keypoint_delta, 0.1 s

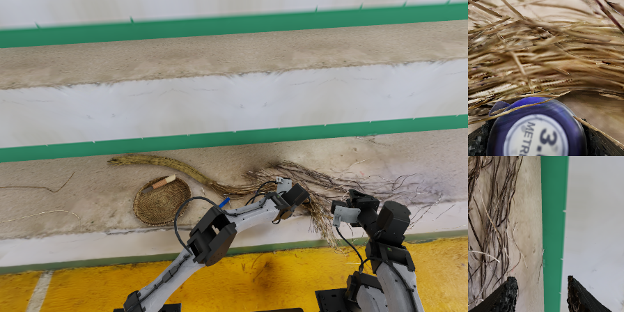R 376 666 413, -3 34 94, -1 -94 34, 39. L 164 827 511, 8 71 70, 99 2 -13, 58. Camera 846, -2 74 67, 100 3 0

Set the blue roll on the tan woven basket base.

R500500500500504498500496501 L492474486459498507541500495
